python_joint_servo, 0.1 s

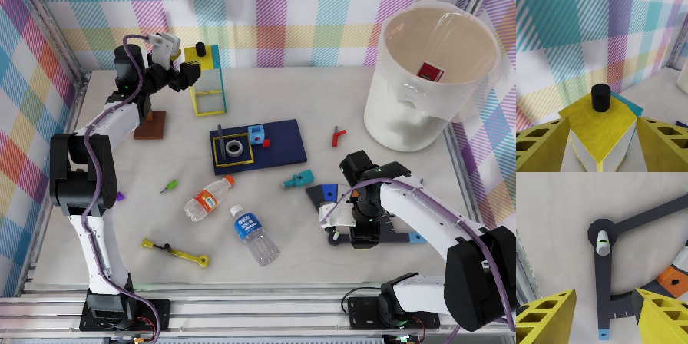R joints 21 74 45 -61 0 -68, 180 -238 66, -1 -1 -100, 100 0 -1, 53. L joints -4 118 88 18 33 7, 591 177 230, 78 -60 -19, -61 -79 1, 62. Camera -166 -6 948, 50 1 -87, -1 -100 -1
right.servo_j([0.371, 1.299, 0.787, -1.063, 0.007, -1.195])
right.gripper.move(0.053)
left.servo_j([-0.066, 2.062, 1.530, 0.320, 0.582, 0.115])
left.gripper.move(0.062)

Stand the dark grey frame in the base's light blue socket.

right.servo_j([0.369, 1.322, 0.738, -0.986, 0.008, -1.197])
right.gripper.move(0.052)
left.gripper.move(0.063)
